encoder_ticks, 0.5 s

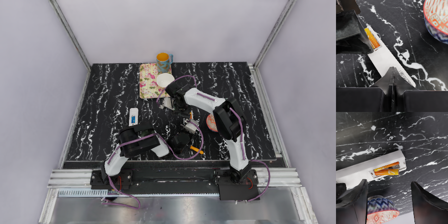R joints 40 120 91 -53 11 -42, 344 -87 60, 25 -5 -97, 95 -16 25, 63. L joints -69 123 46 60 -37 -5, 262 -100 38, 84 -50 -21, -53 -85 -8, 0. Camera -176 14 958, 50 1 -86, 0 -100 -1
2501,3409,3087,1448,2174,1574,63,1258,3443,2573,2735,1627,1988,0

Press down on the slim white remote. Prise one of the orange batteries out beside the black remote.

2467,3442,3151,1417,2215,1876,58,1257,3453,2572,2690,1633,1985,0
